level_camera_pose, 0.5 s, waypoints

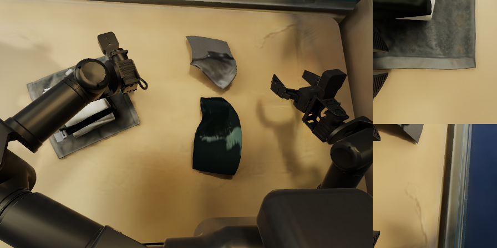R 421 706 333, -15 57 81, 98 0 18, 108. L -143 807 302, -21 97 10, 89 14 44, 28. Camera 846, 11 97 20, 99 -11 0
R605676333485557581598500518108 L464702325479597510589514544028

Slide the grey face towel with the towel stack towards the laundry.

L463707325480598510590514542028
